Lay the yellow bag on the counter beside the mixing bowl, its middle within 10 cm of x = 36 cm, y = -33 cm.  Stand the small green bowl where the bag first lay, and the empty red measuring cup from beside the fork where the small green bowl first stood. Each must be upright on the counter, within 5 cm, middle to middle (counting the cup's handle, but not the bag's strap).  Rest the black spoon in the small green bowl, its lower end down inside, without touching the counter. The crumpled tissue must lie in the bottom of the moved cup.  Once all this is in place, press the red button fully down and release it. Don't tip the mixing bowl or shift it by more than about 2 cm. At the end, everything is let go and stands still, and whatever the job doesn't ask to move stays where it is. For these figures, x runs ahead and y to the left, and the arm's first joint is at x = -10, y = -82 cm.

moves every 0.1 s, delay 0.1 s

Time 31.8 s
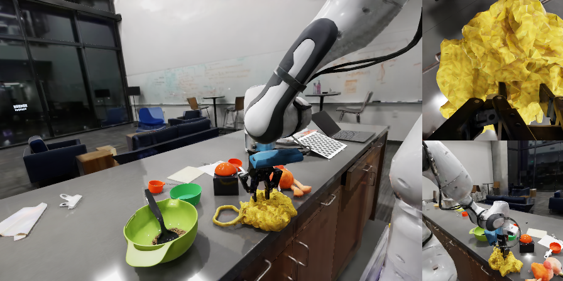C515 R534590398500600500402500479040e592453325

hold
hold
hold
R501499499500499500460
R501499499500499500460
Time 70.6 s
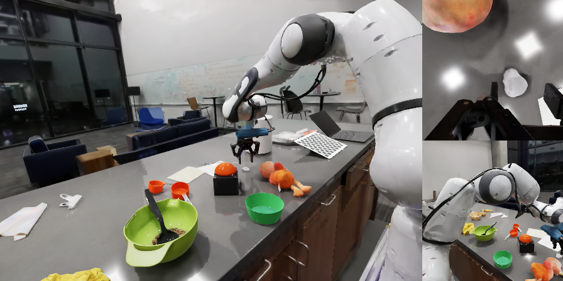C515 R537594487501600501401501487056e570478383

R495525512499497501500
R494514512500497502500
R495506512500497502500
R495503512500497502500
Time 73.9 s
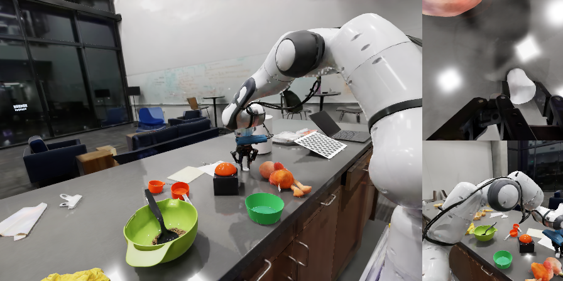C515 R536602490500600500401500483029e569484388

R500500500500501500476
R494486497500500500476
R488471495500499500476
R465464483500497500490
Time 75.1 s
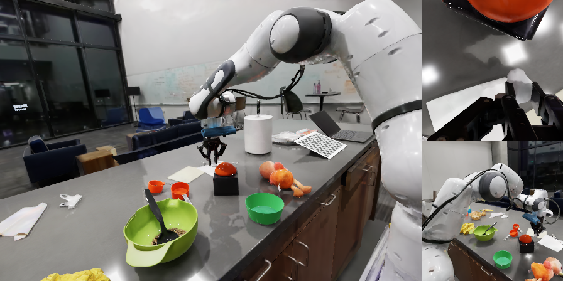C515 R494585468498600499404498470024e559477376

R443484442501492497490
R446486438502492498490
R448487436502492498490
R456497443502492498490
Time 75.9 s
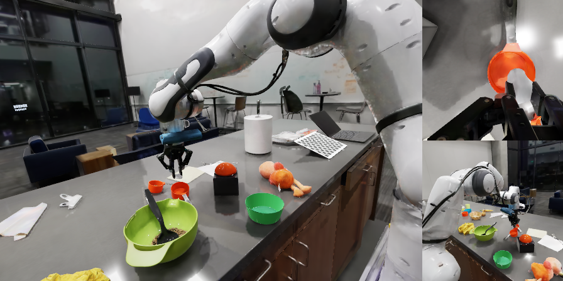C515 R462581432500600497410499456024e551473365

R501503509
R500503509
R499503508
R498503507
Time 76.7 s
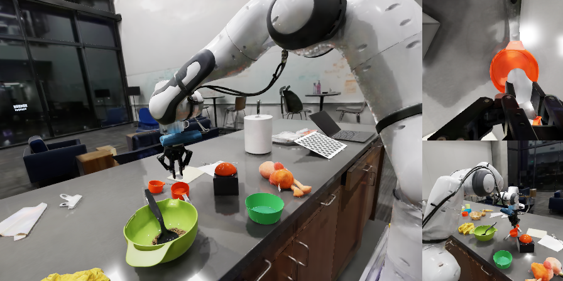C515 R463581435500600500410501456024e551473365

R498501500
hold
hold
hold
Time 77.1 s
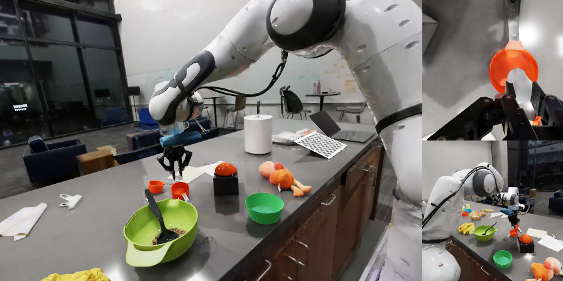C515 R462582435500600500410500456024e551474365

R500510501
R501520501
R501529500
R502534499
R502532499
R502529499
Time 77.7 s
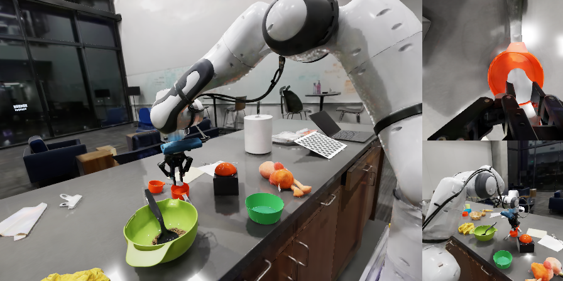C515 R462589435500600500410500456024e549476367

R502524500
R502520500
R503513500
R503507500
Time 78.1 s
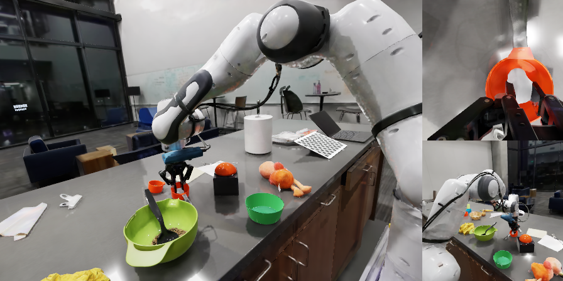C515 R462597435500600500410500456024e548479369

R503502500
R503499500
R503498500500500500514
R503498500500500500507
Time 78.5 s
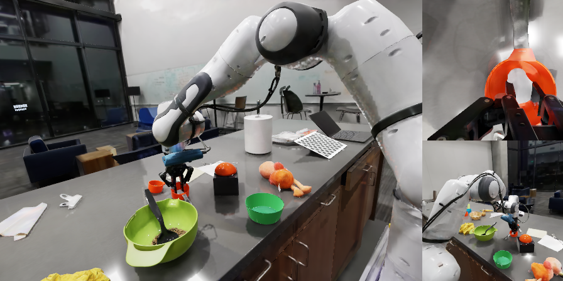C515 R462598435500600500410500456024e547479369

R503498500500500500507
R503498499
R503498499
R502498499
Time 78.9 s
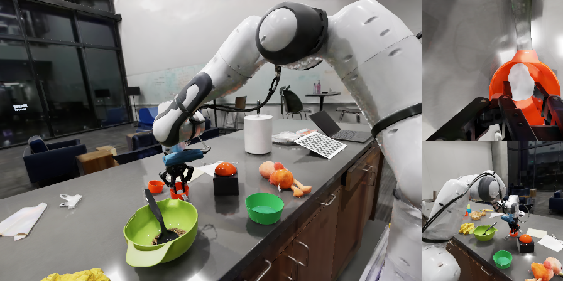C515 R462598435500600500410500456030e547479369

R502498499
R501498499
R501498499
hold
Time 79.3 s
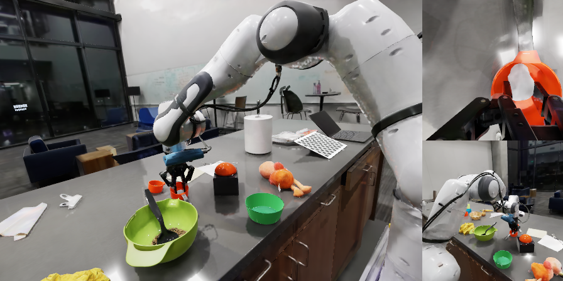C515 R463598435500600500410500456030e547479369

hold
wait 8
R499490500
R499479500
R499467499
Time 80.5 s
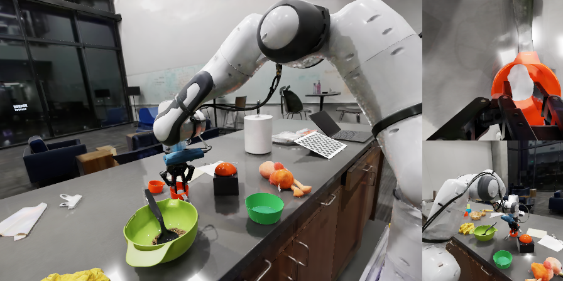C515 R463597435500600500410500456030e548478368

R500458498
R500447483499499498500
R498440469498498498500
R494445447498497498506
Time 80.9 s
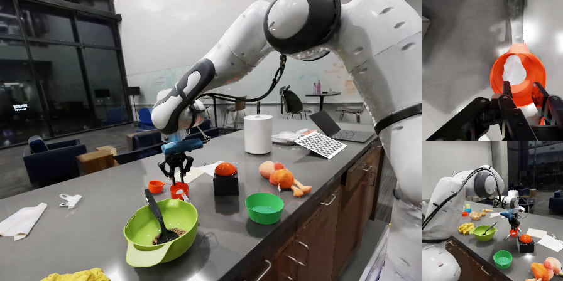C515 R462586434499600502410500456030e551474365

R493453430498496498506
R494468417498496498509
R497479411499497498500
R498486410499497498509
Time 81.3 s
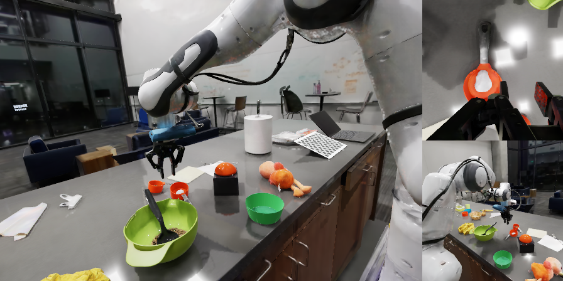C515 R457572416498600501414499450039e555467355

R499488411499498498505
R499490421500498498506
R499490430500499499500
R501493456
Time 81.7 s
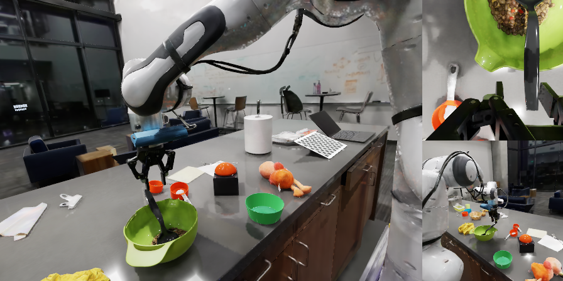C515 R454569390500600500417499445047e559462346

R503496478
R504498494
R503499501500503500500
R501500501500503500500
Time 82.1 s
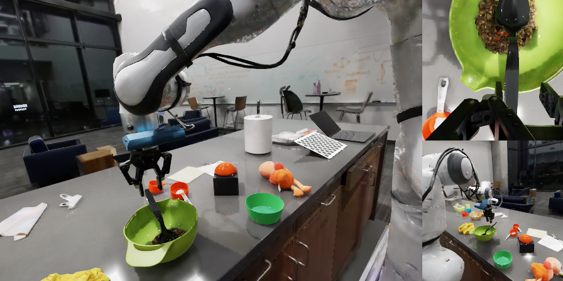C515 R455567381500600500418500443047e561460343

hold
hold
hold
hold
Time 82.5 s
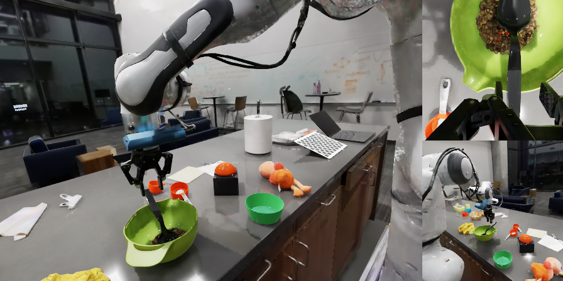C515 R455568382500600500416500445047e561460343

hold
hold
hold
hold
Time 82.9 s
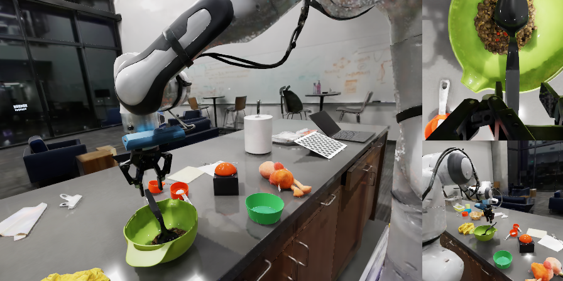C515 R455567381500600500416500446047e561460343

hold
R500511502500499500500
R499522502500497500500
R499532502
R498539502500497499500
R497539503500497499500
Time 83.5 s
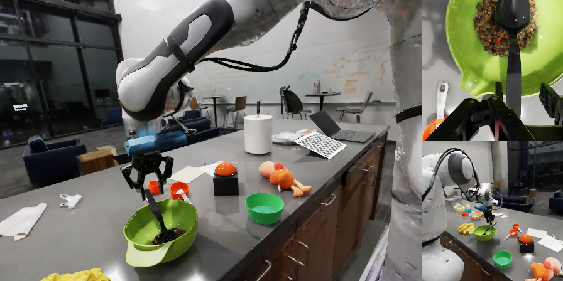C515 R455572381499600499416499446047e560460343

R497537504501497499500
R497531505501497499500
R497527505501497499500
R497518505
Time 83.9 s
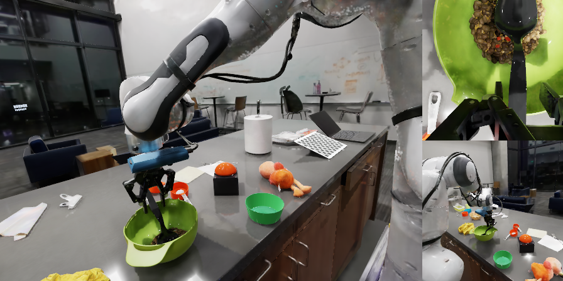C515 R455582380499600499417499445047e557462346

R497512506
R497507506
R498505506
R498505506
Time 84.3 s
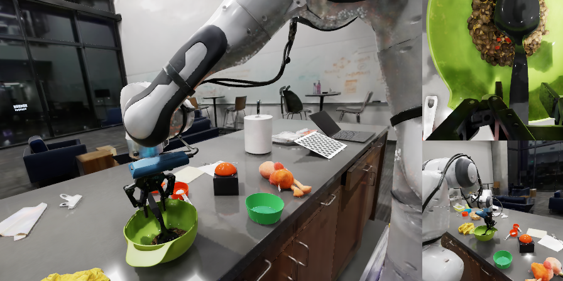C515 R455584380499600498417499445047e556463347

R498505506
R498505505
R497504504
R497502503
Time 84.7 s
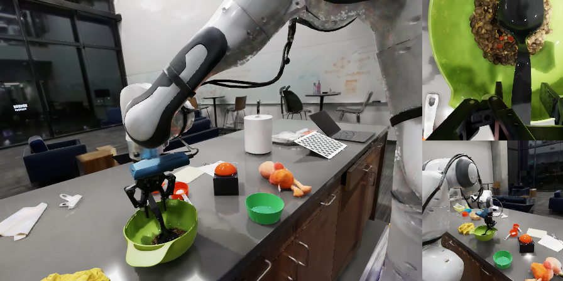C515 R455584381500600500417500444047e556463347

R496500502
R496499501
R498499500
hold
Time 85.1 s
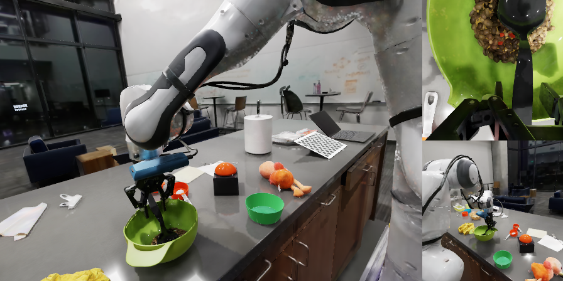C515 R454585382500600500417500443047e555464347

hold
hold
hold
hold
